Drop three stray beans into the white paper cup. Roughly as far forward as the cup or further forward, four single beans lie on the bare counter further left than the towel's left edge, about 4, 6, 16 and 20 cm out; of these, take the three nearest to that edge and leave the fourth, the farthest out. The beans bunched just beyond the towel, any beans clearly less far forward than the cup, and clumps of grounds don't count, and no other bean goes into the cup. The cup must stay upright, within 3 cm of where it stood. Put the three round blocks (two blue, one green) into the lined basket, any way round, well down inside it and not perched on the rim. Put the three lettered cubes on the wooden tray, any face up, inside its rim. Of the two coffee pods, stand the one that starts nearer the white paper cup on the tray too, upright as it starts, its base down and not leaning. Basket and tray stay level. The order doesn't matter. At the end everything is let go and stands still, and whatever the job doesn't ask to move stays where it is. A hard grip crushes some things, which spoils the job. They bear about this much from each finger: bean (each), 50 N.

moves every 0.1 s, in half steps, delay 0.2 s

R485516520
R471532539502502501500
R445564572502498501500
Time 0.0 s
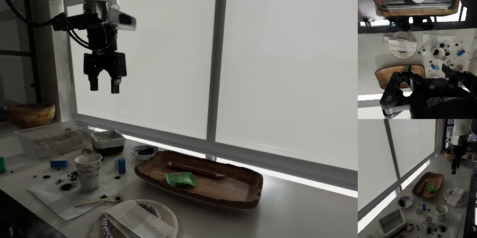C513 R450518387499600498416500555088e391430288

R426588598504496501500
R413606619504488501500
R409614632504484501500
R408618634502478501500
R409620632502474501500
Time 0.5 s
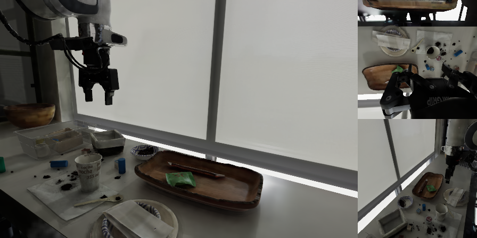C513 R439530400499600499413500550088e395428296

R414626630500472500494
R421630628501472498494
R436648614501474498500
R446664602501476498500
R464666577498484499500
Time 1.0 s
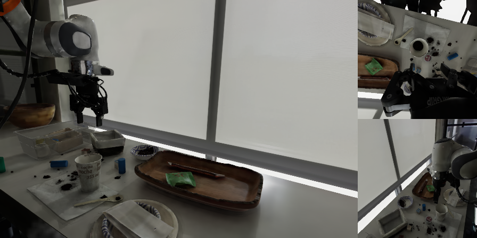C513 R421553421500600500405500532082e403427320

R480660556498490499500
R491626539
R499594529
R505550525
R506520521
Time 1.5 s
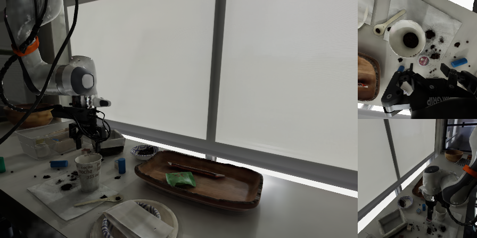C513 R415583430500600498403500522082e411435345

R506502519
R505496516
R506496515
R505496512
R505498510
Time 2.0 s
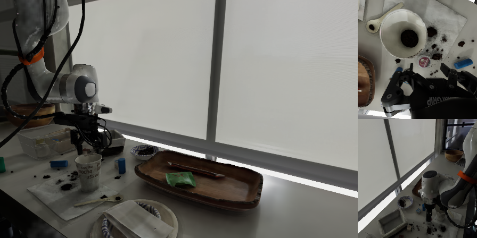C513 R415586431499600499403500522082e413438350

R503500505
hold
hold
hold
hold
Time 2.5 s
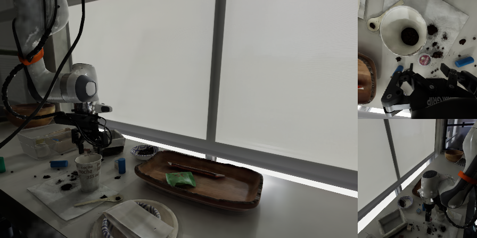C513 R415585433501600500403501523082e413438351

R501514498
R501526496
R502538501502500501500
R501546504
R501550504
R499552504
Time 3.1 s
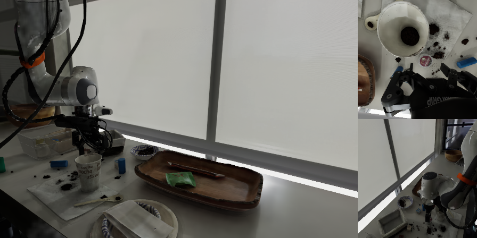C513 R416589433501600500403501523082e413439353

R499546504
R501540504
R500524506
R500512506
R501502504
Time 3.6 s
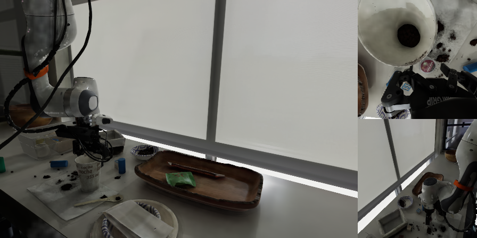C513 R416597433501600500403501523082e415443358

R501498504
hold
hold
R500506500500500500460
R501514498500500500460
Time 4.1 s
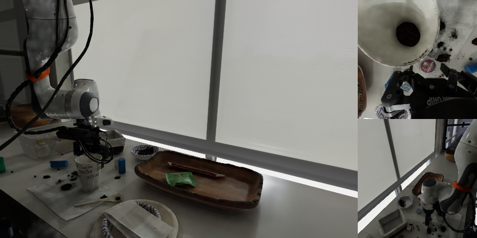C513 R416598434501600501403500523082e415445360

R501514498500500500460
R498512499500500500460
R498508499500500500460
R499504502502500501460
R500504500500500500460
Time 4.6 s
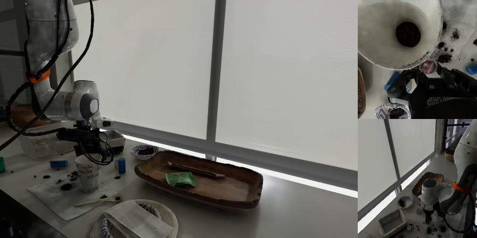C513 R416600433501600501403501523050e415445360

R501504498500500500460
R499504497500500500460
R499504497
R499504497
R499504497
R498482493
R497460489497500501490
R517416487497496501490
R537372485497492503490
R582350480497482503490
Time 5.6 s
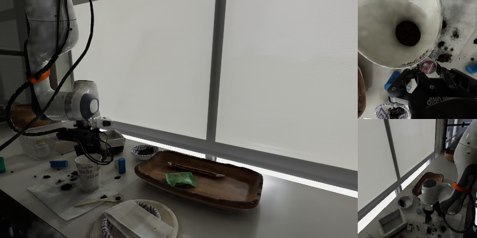C513 R416599434501600501403501523049e415444359

R621346478497474503490
R653370470497466501490
R667398464497464503490
R665426465496460505490
R662442469496458507490
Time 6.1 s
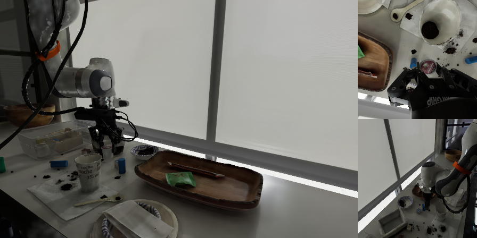C513 R436578434502600502401502513049e417436347

R659454476495456509490
R659460482495456509490
R653502495498456506490
R648544504501456503490
R603594508499464504490
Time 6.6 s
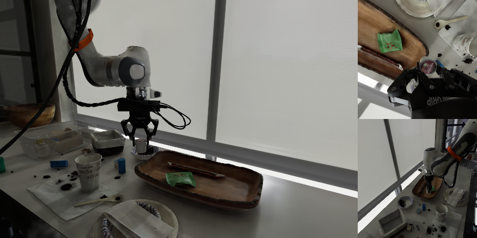C513 R470570428503600502401503490049e424436343

R565626513501470504490
R530622518501480504490
R508602521501486503490
R504566520501490503490
R506536519502494501490
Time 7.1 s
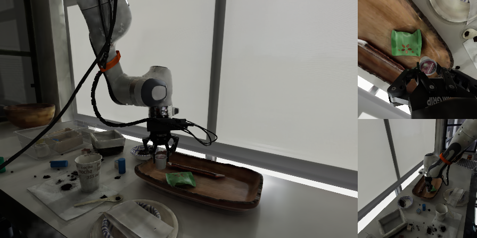C513 R486590427502600501404502474049e437446351

R504510514
R499494510501496503490
R496496505
R496496505
R496496505501496503520
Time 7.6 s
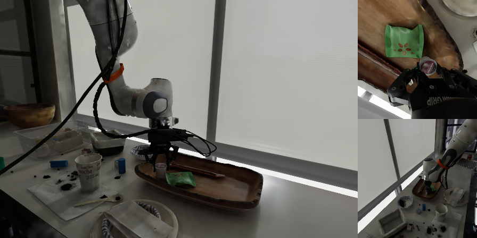C513 R486596428501600501404502473049e440451355

R496496505501496503520
R496496505501496503520
R496494505501498503513
R498492506
R499494504
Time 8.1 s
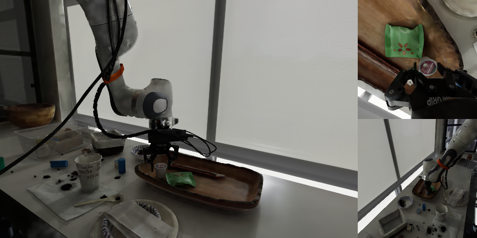C513 R485596428501600501404501472066e440451355

R498494499
R499496497
R499496496
R499496496
R499496496
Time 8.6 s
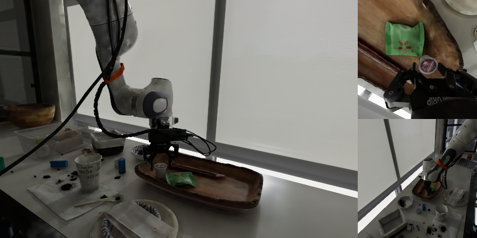C513 R485595429501600502404501472069e440451355

R499496496
R499496496
R499496497
hold
hold
hold
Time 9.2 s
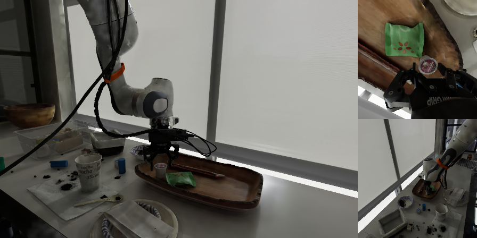C513 R485595429500600501404501472069e440451355

hold
hold
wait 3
R495478496499500502500
R492454493499498504500
R477410501499488504500
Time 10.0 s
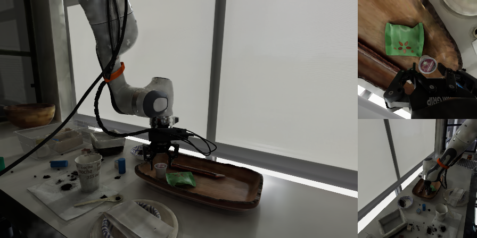C513 R485595429500600501404500472069e440450354

R466372508499478502500
R424382528499462497500
R386406541499450496500
R357464552499444496495
R348512560500442494495
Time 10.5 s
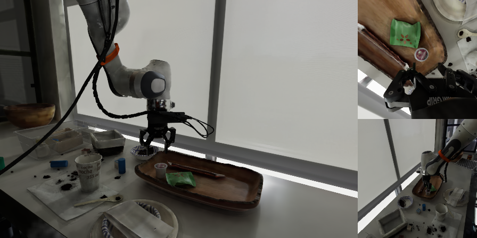C513 R479578433498600501408499460069e434444349

R350546560500444494500
R357562563499448496500
R379574562503460497500
R396580561503470497500
R435578550505484497500
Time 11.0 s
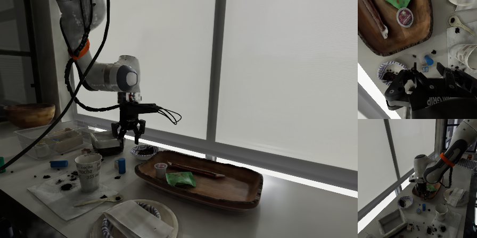C513 R446579444499600498429498429064e426443352

R467574544506492496500
R492554537506500496500
R507536532506502496500
R512522529506504494500
R512516527506504494500
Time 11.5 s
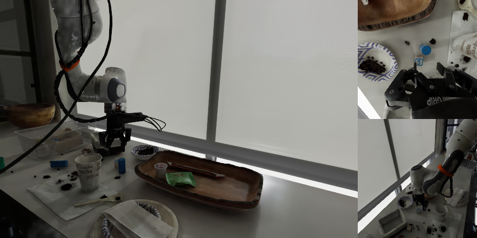C513 R436588447497600497436496423064e426447359

R511514525506504494500
R510516522506504494500
R506516519506504496500
R502512513
R500508506
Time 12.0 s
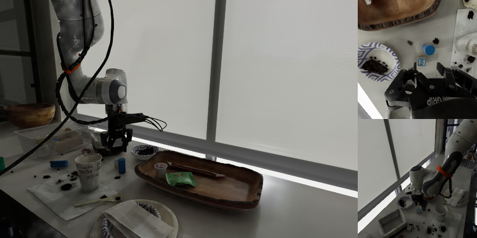C513 R437590449500600500435499424064e427448360

hold
hold
R501496498
R501496498
R501496498
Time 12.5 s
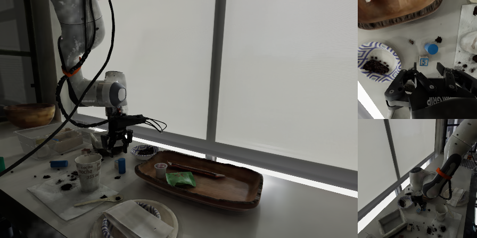C513 R437591451500600501435501424064e427450362

R501496498
R499496496
R499496496
R499496496
R499496496
R499496496
R499496496
R499498496
R499498496
R499498496
R499500496
R501514503500506500500
R503528509501512498500
R503544511501510498500
R502562513501506498500
R499566515
R501564517
R502548520
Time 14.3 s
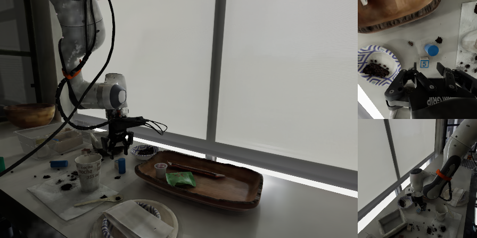C513 R438594450501600500432501427064e427451363

R503532522
R503520524
R503514524
R503514522
R503514518
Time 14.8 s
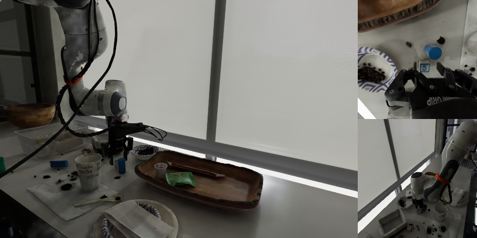C513 R438599450501600500431500427064e428454366

R503522511502500501460
R502524507500500500460
R501518503500500500460
R500510500500500500460
R500502500500500500460
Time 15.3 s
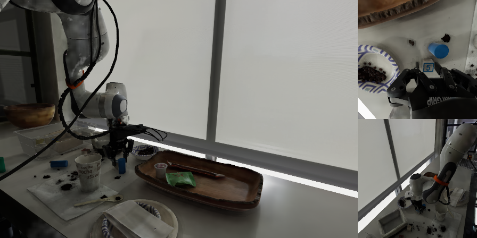C513 R438602452501600501431501427047e428456368

R500496500500500500467
R501496498500500500471
R499496497500500500471
R499496497500500500471
R499496497
